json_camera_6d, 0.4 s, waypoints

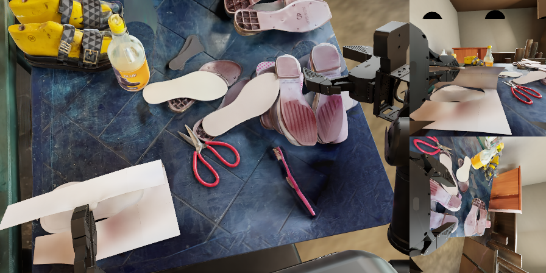R 262 -174 743, -42 -44 79, 86 -47 19, 108. L -240 153 645, -27 -76 60, 9 60 80, 9. Camera 807, 0 -34 -94
{"right": {"position": [0.262, -0.174, 0.743], "rotation": [-0.287, -0.762, -0.581, 0.861, -0.471, 0.193], "gripper": 0.108}, "left": {"position": [-0.240, 0.153, 0.645], "rotation": [0.959, -0.268, 0.094, 0.088, 0.598, 0.797], "gripper": 0.009}}

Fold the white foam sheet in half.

{"right": {"position": [0.262, -0.174, 0.743], "rotation": [-0.287, -0.762, -0.581, 0.861, -0.471, 0.193], "gripper": 0.108}, "left": {"position": [-0.228, 0.202, 0.663], "rotation": [0.960, -0.262, 0.101, 0.111, 0.682, 0.723], "gripper": 0.000}}
